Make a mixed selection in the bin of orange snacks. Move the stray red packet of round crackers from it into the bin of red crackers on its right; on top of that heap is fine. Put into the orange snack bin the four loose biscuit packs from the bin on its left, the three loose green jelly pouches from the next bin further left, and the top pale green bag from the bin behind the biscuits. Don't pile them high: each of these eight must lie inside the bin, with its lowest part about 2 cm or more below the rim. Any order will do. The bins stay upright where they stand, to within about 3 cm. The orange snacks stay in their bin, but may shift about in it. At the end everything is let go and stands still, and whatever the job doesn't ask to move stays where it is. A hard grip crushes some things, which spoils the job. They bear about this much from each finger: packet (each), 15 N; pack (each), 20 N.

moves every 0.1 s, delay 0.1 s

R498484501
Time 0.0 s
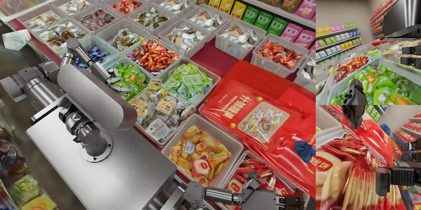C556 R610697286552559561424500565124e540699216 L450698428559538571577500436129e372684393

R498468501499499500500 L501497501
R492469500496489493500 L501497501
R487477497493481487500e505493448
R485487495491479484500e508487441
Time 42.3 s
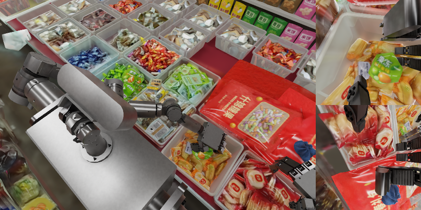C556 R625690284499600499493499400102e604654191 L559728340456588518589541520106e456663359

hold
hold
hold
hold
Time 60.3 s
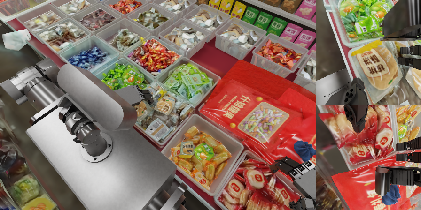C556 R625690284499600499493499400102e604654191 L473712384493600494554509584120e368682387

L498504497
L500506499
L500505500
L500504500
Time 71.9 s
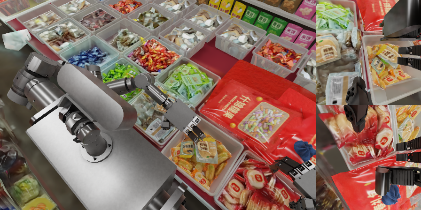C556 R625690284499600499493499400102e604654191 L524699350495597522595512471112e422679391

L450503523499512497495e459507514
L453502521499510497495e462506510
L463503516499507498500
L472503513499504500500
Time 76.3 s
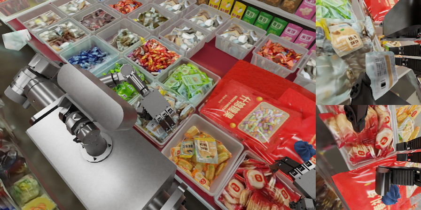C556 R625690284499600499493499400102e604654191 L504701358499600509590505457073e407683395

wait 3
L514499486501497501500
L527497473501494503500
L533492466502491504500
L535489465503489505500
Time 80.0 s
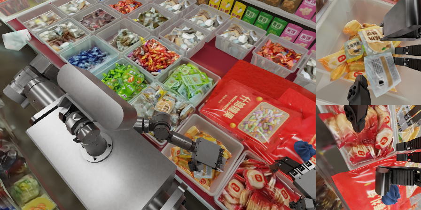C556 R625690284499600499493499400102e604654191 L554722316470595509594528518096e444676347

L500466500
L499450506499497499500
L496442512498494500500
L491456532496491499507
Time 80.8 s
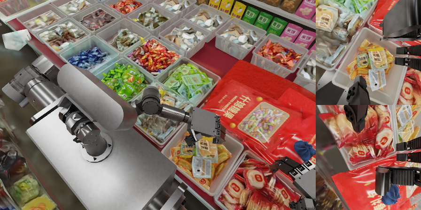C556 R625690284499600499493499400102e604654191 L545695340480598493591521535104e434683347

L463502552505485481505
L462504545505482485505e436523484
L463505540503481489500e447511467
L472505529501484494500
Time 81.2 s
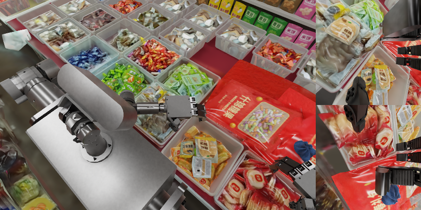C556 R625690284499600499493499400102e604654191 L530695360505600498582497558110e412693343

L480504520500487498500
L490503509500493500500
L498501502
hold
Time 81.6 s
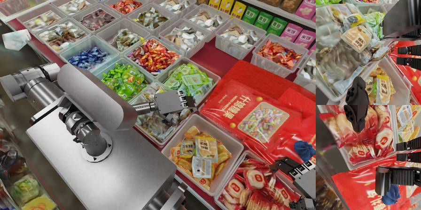C556 R625690284499600499493499400102e604654191 L525696365506600499574496567110e405693334

hold
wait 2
L492501509499493501505
L484502519498486502505
L478504527497480505505
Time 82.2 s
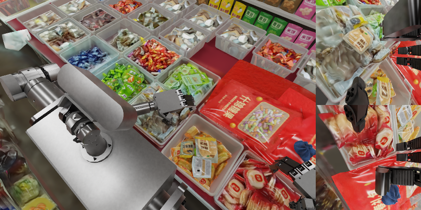C556 R625690284499600499493499400102e604654191 L522697369505600499568497574113e407689326

L475505532496476508500
L474505534495477508505
L475505534496480507500
L481503529497486504500
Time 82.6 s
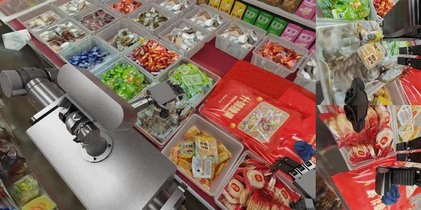C556 R625690284499600499493499400102e604654191 L512698383496600494540507591118e414677308

L485502523498492501500
L492500512500497500500
L498500503
hold
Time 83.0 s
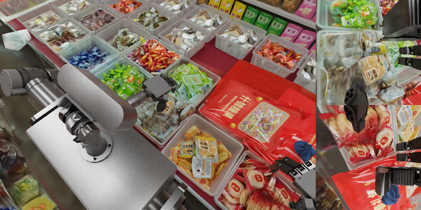C556 R625690284499600499493499400102e604654191 L507698390495600492533509594118e418674306

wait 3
L501513503502503505500
L501526505505505510500
L501526505504503507500
L501521503
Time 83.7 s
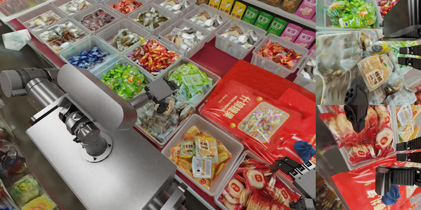C556 R625690284499600499493499400102e604654191 L508706391486599497537508593118e417676309

L500516501
L499513500
L500506500
L500502500
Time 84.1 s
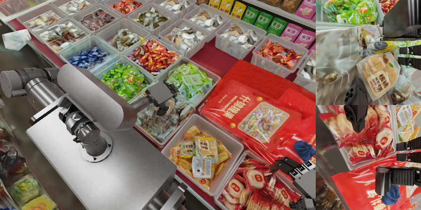C556 R625690284499600499493499400102e604654191 L508711391487599497537507593119e416679310

hold
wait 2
L502501503500501501500
L504501505
L503502505497500502500
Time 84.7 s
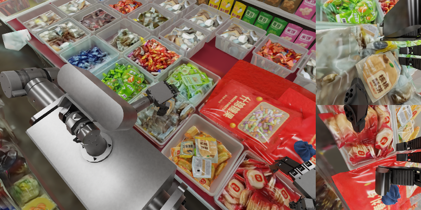C556 R625690284499600499493499400102e604654191 L509711392486599497537508592121e417679311

L503502504495500503500
L503501502498500501495
L504500501501501499495
L503501500502501499491
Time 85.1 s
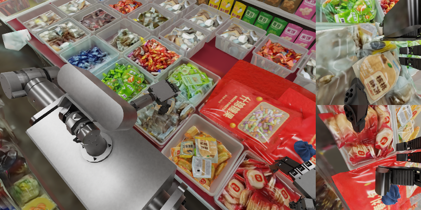C556 R625690284499600499493499400102e604654191 L510712393484599495538511592117e419680313

L503501500503501498491
L502501499502501499491e494506505
L501500499500500500495
L500500500500500500491
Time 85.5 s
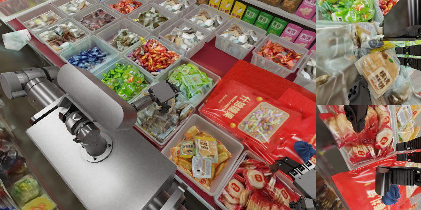C556 R625690284499600499493499400102e604654191 L511712393486599497539508592099e418681315

L500500500500500500491
L499500500500500500493
L500500500500500500491
hold
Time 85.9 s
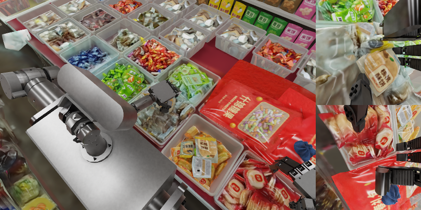C556 R625690284499600499493499400102e604654191 L511712393486599497539508592084e418681315

hold
hold
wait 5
L499496500
L500491500
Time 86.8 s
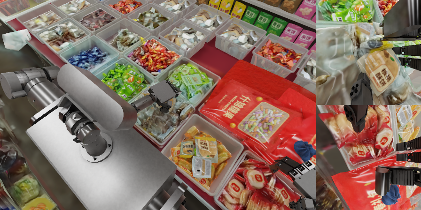C556 R625690284499600499493499400102e604654191 L511712393486599497539509592083e418681315

L500485500
L500480500
L500474500
L500469500
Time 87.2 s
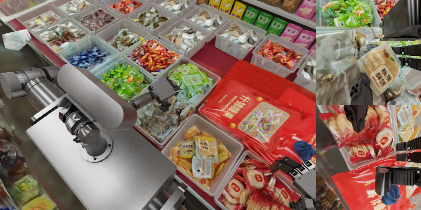C556 R625690284499600499493499400102e604654191 L511704393485599497539509592082e420679313

L501480500
L501495500e500502503
Le498504504
hold
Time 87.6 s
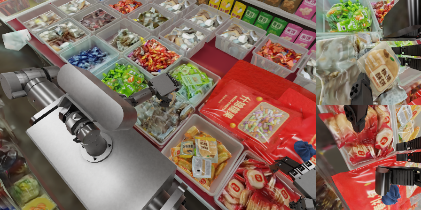C556 R625690284499600499493499400102e604654191 L511699393485599496538509592082e422677313

hold
hold
hold
hold
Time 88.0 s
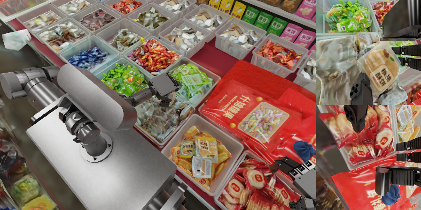C556 R625690284499600499493499400102e604654191 L511699393485599496538509592082e421678313

L506500485499504499500
L512499469497508498500
L518499456494514496500
L522497449492519495500
L524497447492520495500
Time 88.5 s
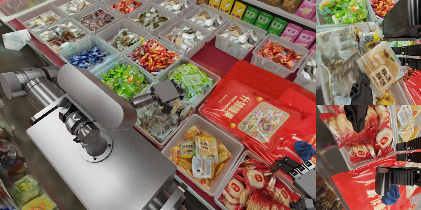C556 R625690284499600499493499400102e604654191 L518698376489599491556513582082e418681315

L524498448492520495500
L523503448494517498500
L523507448497513501500
L520515448501514501500
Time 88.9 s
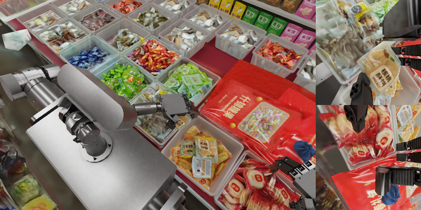C556 R625690284499600499493499400102e604654191 L528700353489598485575518564082e416686323

L517520450504516499500
L512531463504515498500
L508538475502512497500
L503535489501507499500e491511526
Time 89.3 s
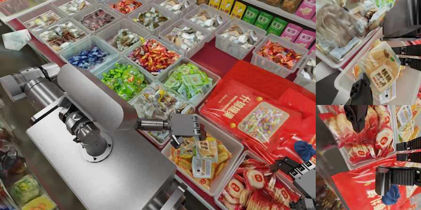C556 R625690284499600499493499400102e604654191 L535712337489599491587514547082e414689330

L501528497e495505514
L500521499
L500515500
L500508500500500500522
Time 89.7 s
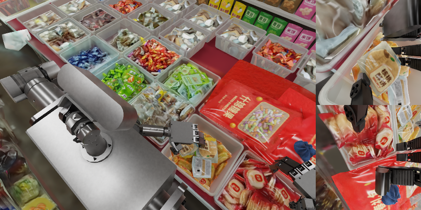C556 R625690284499600499493499400102e604654191 L535721336489599492588513545082e412692336

L500502501500500500522
L500500500500500500507
hold
hold
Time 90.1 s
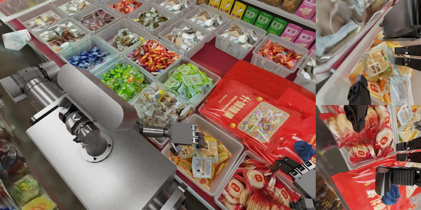C556 R625690284499600499493499400102e604654191 L535722336489599492588514545097e412692337

hold
L499500503499499501523
L498500505499499503523
L499500503499499503511
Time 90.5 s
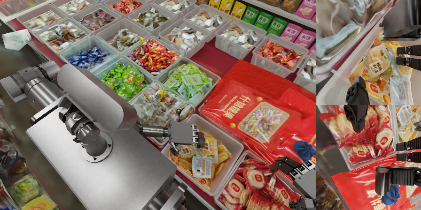C556 R625690284499600499493499400102e604654191 L534723337486599492587516546116e412692337

hold
hold
hold
hold
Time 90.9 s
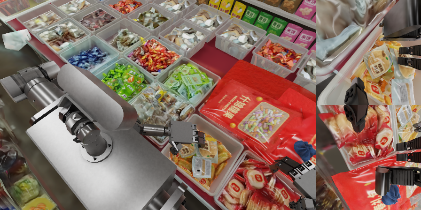C556 R625690284499600499493499400102e604654191 L534722337486599491587517546117e414691335

L501483501
L502466502
L509455514
L516450526501500500500
L516456535513500499500
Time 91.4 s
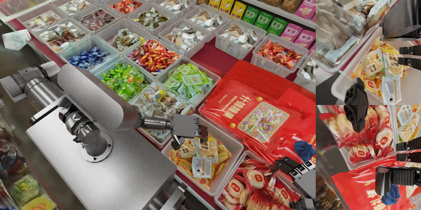C556 R625690284499600499493499400102e604654191 L537705343485599491587517546118e420688332

L513465540524501500500e523490502
L503482537535502502500e509496502
L496496531541502504500
L493497530543501506500
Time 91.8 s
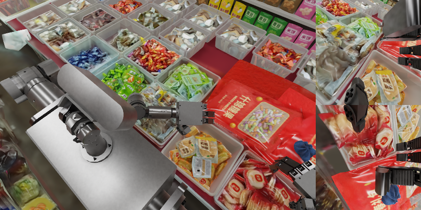C556 R625690284499600499493499400102e604654191 L540695357484594531588499548118e427686333

L494492531543500507500
L495485530543499508500
L496482529543498509500
L497478528542498512496
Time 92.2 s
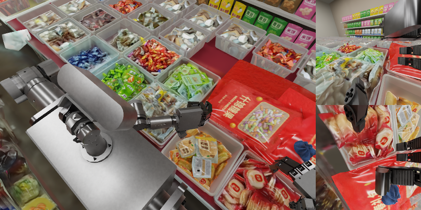C556 R625690284499600499493499400102e604654191 L537691372473546585589479540118e425686333

L498474527542497514500
L500470525541497516495e511493495
L502469523540497518500e513494502
L504469519538497520500
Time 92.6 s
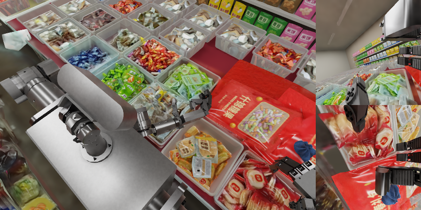C556 R625690284499600499493499400102e604654191 L537679382467482593593480530113e429684333

L505468516538497522500
L507471512536498523495
L508474508535498525495
L509479504534499526495e507501524
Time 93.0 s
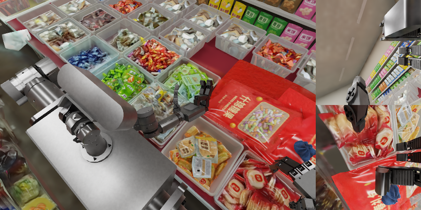C556 R625690284499600499493499400102e604654191 L540666387482427565596499527106e433683339

L510483501533500527500e504503526
L509489498532500529500
L509493496531500530500
L508500496530501530495
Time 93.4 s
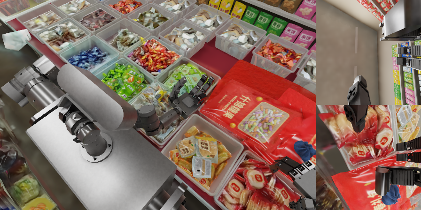C556 R625690284499600499493499400103e604654191 L544661386522405522590528533103e434684347

L508504497530501530495
L506511499529501531500
L505514501529501531500
L503520506527501532495e496501530
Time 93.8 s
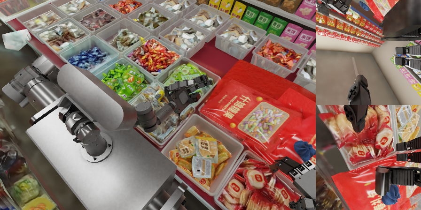C556 R625690284499600499493499400103e604654191 L548665385564426481572550549097e432685356

L502522510527501533495e497499533
L500526516526503533500
L499529519525505534500
L498531524524507534500
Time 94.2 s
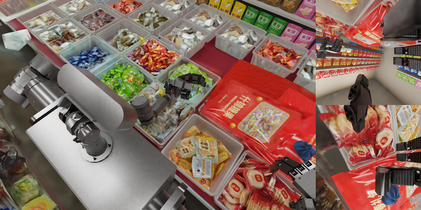C556 R625690284499600499493499400103e604654191 L548677390588481457546557568092e430684370

L498531528523509534500
L496531533524511533500
L495530535524512532500
L492527539526512532500
